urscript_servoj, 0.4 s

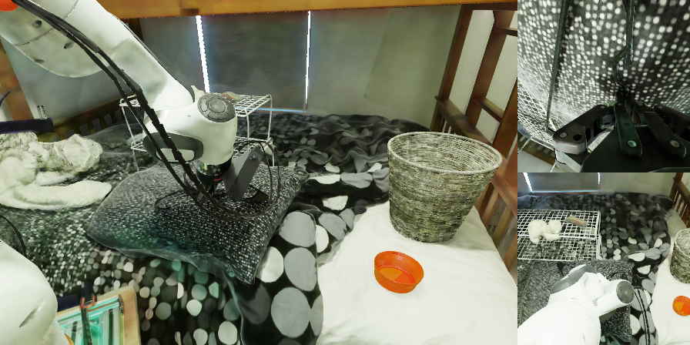R joints 36 -6 2 -149 60 151 -151, 358 336 181, -1 53 -85, -69 -62 -38, 9. Camera 230 -347 621, 33 81 -49, 92 -40 -4
servoj([0.6228, -0.1002, 0.0380, -2.5988, 1.0447, 2.6382, -2.6354])
rq_move(229)

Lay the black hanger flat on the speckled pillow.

servoj([0.6247, -0.1123, 0.0374, -2.6077, 1.0423, 2.6388, -2.6318])
rq_move(254)
